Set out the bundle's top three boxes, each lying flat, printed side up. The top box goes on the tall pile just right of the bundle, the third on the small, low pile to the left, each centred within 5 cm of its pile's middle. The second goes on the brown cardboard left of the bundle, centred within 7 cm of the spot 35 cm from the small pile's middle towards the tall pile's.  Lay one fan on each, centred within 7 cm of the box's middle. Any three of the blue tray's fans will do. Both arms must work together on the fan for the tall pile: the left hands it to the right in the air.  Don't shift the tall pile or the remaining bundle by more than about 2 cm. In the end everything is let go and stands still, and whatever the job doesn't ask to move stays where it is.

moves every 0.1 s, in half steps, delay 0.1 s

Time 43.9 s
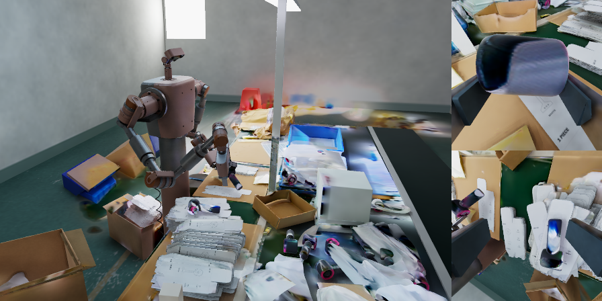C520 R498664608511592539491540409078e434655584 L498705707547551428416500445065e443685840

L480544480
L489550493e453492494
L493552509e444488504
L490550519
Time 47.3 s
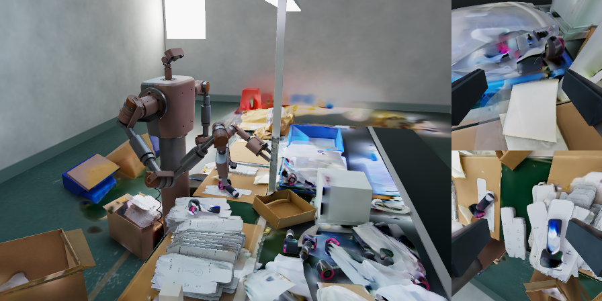C520 R498664608511592539491540409078e434655584 L569689731575554461454500411080e470687819

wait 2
L503510497496500495500
L505522496492500490500
L509546495484500480500
L512562491479500472500
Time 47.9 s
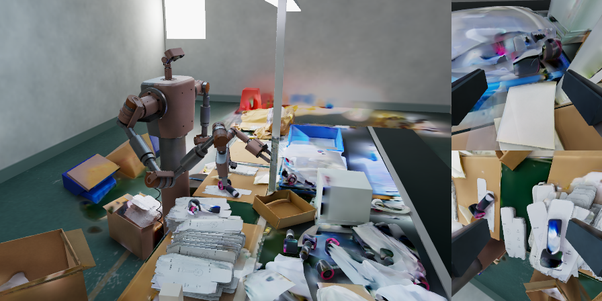C520 R498664608511592539491540409078e434655584 L571693729579543457454496411080e464688820

L509568495484500474500e428504507
L507562495488500479500e434502482
L506540498494500485500
L502526499497500491500
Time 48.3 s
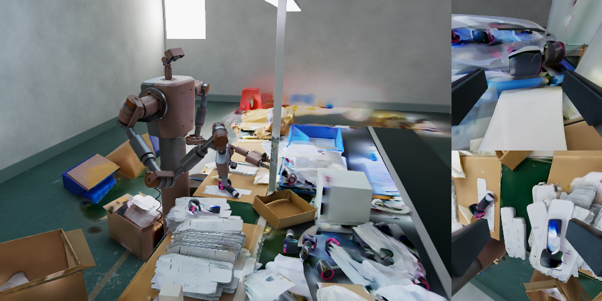C520 R498664608511592539491540409078e434655584 L572704727585525453453494412080e451688821

L502512499
L501506504e508500510
Le514502516
hold
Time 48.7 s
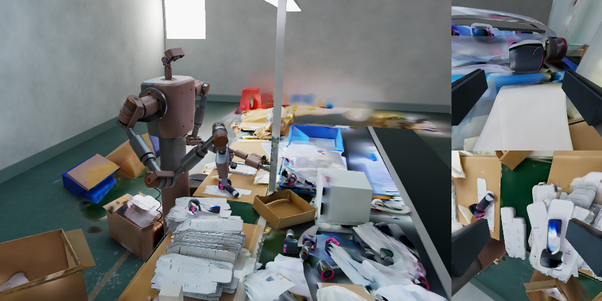C520 R498664608511592539491540409078e434655584 L573706728585523453453493412080e447688818

hold
hold
hold
hold
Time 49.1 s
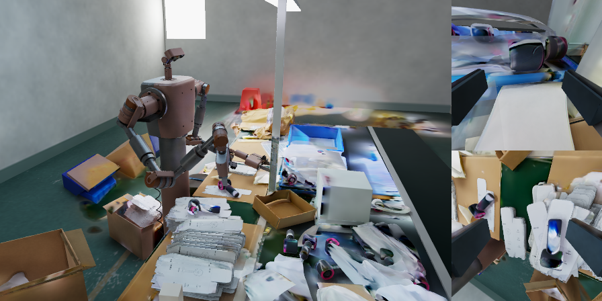C520 R498664608511592539491540409078e434655584 L572706728585523453453494412080e449688818

L512502493
L523504487
L529506485e546500504
L529506485e555500510
L529506485
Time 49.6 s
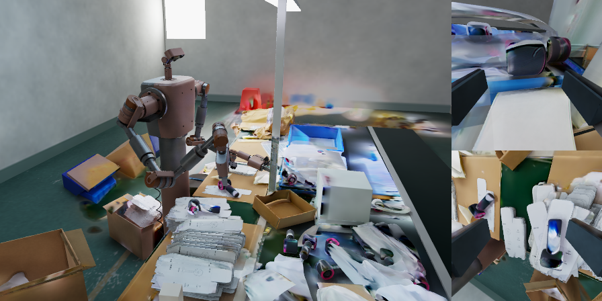C520 R498664608511592539491540409078e434655584 L578707725585523453453493412080e455688817

L529506485
L530508484
L534508483e550496496
L538508482e559494499
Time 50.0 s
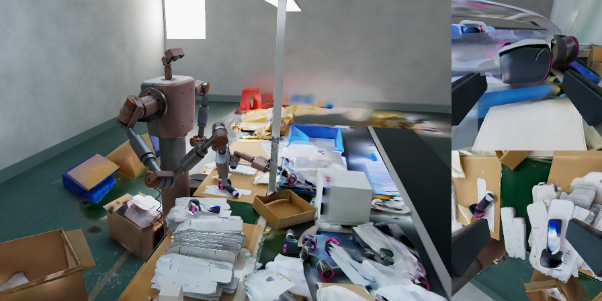C520 R498664608511592539491540409078e434655584 L584709721585523453453492412080e462688815

L539508479
L532508482
L525506487
L515504494503500501460e533494507
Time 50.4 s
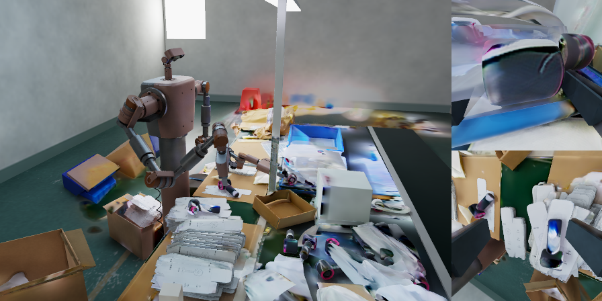C520 R498664608511592539491540409078e434655584 L590711718585523453453494412080e470687814

L506500498502500499460e530494519
L501500497500500500460
L500500500500500500460
L500500500500500500460
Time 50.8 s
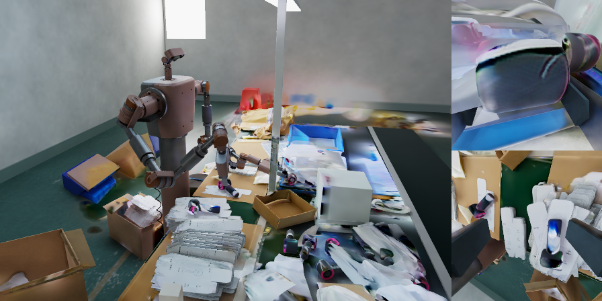C520 R498664608511592539491540409078e434655584 L591711717585524453453494412063e474686815

hold
hold
L503498514500504500490
L504498528500508500490
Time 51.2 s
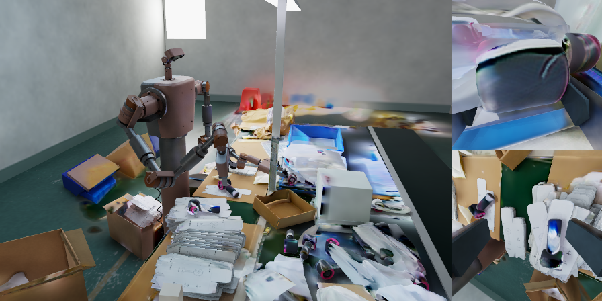C520 R498664608511592539491540409078e434655584 L591711718584524452452494413063e475686817

L506490528500508500490
L505476519
L497470510
L493466505
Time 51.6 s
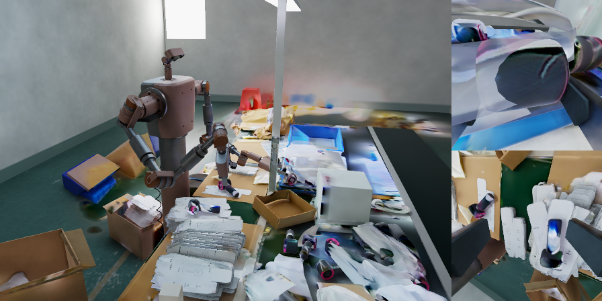C520 R498664608511592539491540409078e434655584 L592708723583524450449494414062e476685825

L471480515
L451492529
L440496535
L437494536
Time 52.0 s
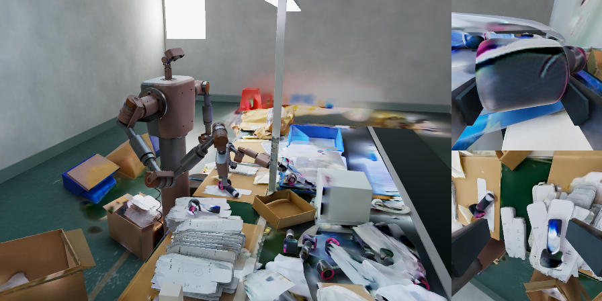C520 R498664608511592539491540409078e434655584 L584704728583524449449494414062e472685832

L432476540
L427460544
L418456550
L411460554
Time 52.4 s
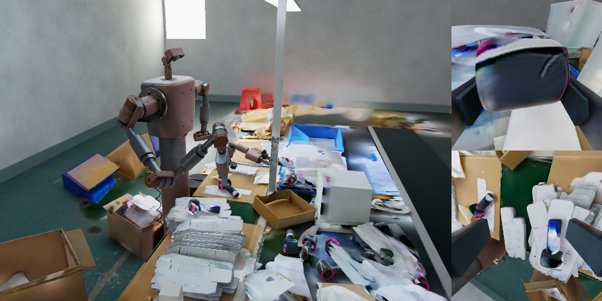C520 R498664608511592539491540409078e434655584 L569697737583523449449494414062e461684844

L404486563
L399508572503500501490
L398522576506498500490
L398524576
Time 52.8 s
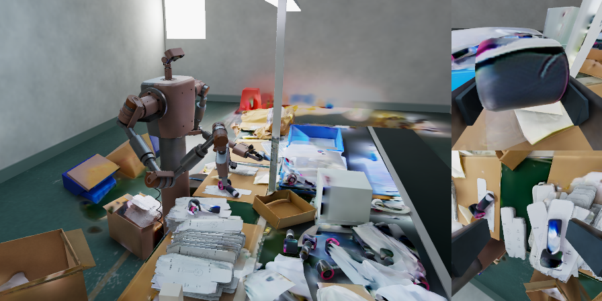C520 R498664608511592539491540409078e434655584 L549696751583524450450495414062e442678858

L398526576506498500490
L399526578506498500490
L399526578506500500490e439422578
L398528576510500498490e473418589
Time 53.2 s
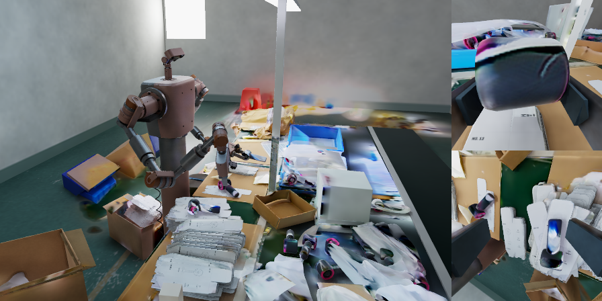C520 R498664608511592539491540409078e434655584 L528701767584525452451495413062e423666870

L412528562508500497490
L424530549
L447536535
L463538522
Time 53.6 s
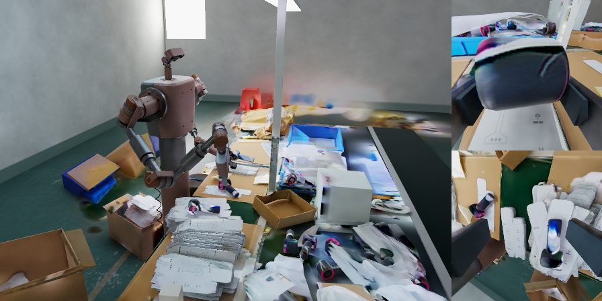C520 R498664608511592539491540409078e434655584 L512707778584526453452498413062e421655882

L475542513
L482544509
L489538504e522510501
L494528502e522510501
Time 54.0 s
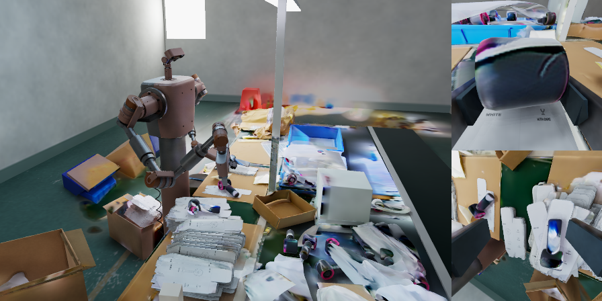C520 R498664608511592539491540409078e434655584 L508716780584526453452499413061e423654883

L498514501502500499518
L497504499502500499518
L500500500500500500510
hold
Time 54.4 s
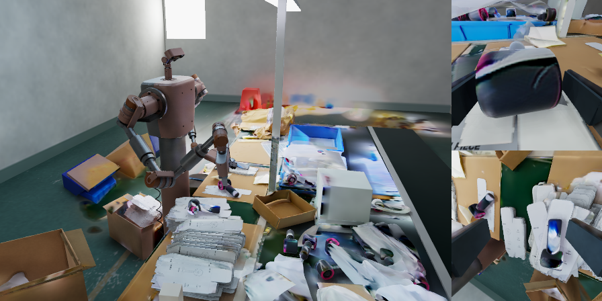C520 R498664608511592539491540409078e434655584 L508718781584526453451500413080e424655883

hold
hold
L500482500
L500464500
L502436499
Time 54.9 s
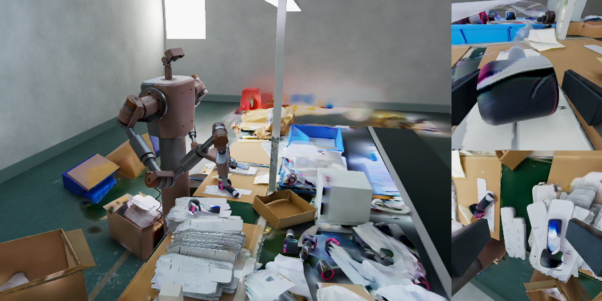C520 R498664608511592539491540409078e434655584 L508714780584525453451500413080e424654884

L504416499
L510414498495498498500e508478523
L514422497493498494500e521486522
L509446497496500495500
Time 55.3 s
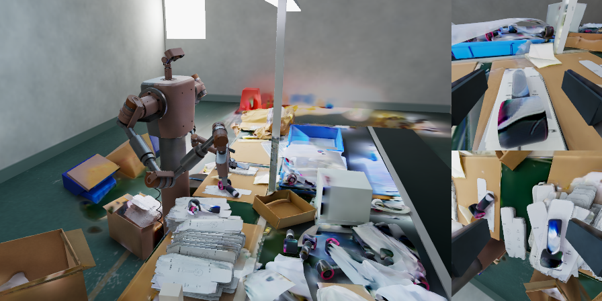C520 R498664608511592539491540409078e434655584 L510697780585523453452500413080e423649887

L508468497
L504486499
hold
hold
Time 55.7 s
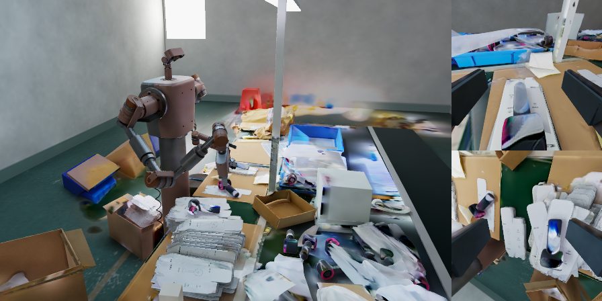C520 R498664608511592539491540409078e434655584 L511692780586521453452500412080e424649888

hold
hold
hold
hold
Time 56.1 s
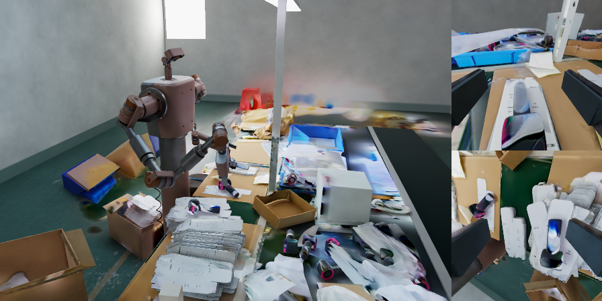C520 R498664608511592539491540409078e434655584 L511692780586521453452500412080e424649888

hold
hold
hold
hold
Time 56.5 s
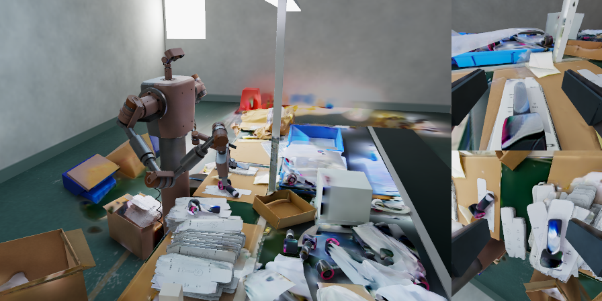C520 R498664608511592539491540409078e434655584 L511692780586521453452500412080e424649888

hold
hold
hold
hold
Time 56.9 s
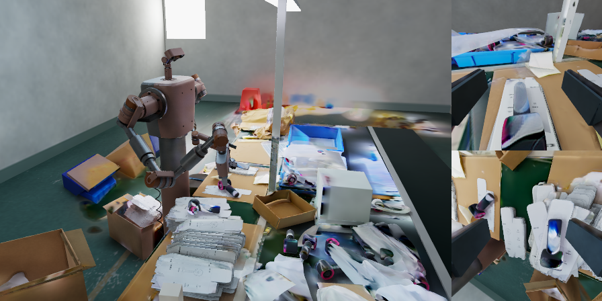C520 R498664608511592539491540409078e434655584 L511692780586521453452500412080e424649888

done
